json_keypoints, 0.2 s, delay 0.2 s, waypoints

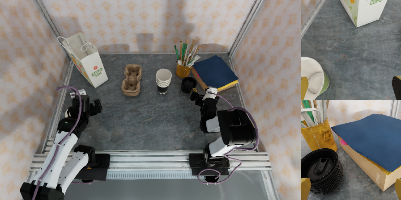R 363 -310 103, 96 -12 -24, -16 -98 -14, 93. L 248 314 171, 73 21 -65, 29 -96 2, 92. Camera -176 -15 970, 49 1 -87, 0 -100 -1
{"right": {"points": [247.8, -295.9, 131.9, 372.2, -255.3, 110.7, 354.4, -365.4, 94.9]}, "left": {"points": [160.1, 288.9, 249.1, 264.1, 260.4, 172.3, 231.9, 367.4, 170.3]}}

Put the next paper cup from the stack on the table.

{"right": {"points": [247.9, -295.9, 132.0, 372.3, -255.3, 110.9, 354.5, -365.5, 95.1]}, "left": {"points": [183.4, 241.6, 269.1, 289.4, 226.5, 191.1, 244.3, 329.3, 190.7]}}
